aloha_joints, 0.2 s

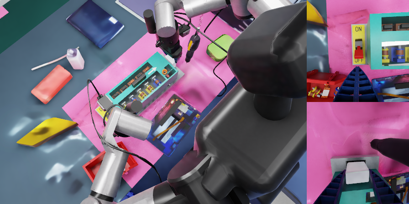R joints -78 -40 86 -69 -87 73 50, 401 -171 94, -11 -12 -99, -99 6 11, 50. L joints -30 58 -46 -125 35 82 30, 353 200 130, 37 -2 -93, -5 -100 0, 0. Camera 62 298 1150, 23 -24 -94, -73 -69 0
[-0.532, 1.005, -0.797, -2.189, 0.608, 1.435, 0.520, 0.00, -1.366, -0.696, 1.494, -1.198, -1.522, 1.272, 0.873, 0.49]

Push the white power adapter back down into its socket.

[-0.532, 1.005, -0.797, -2.189, 0.608, 1.435, 0.520, 0.00, -1.362, -0.688, 1.496, -1.195, -1.517, 1.266, 0.880, 0.09]
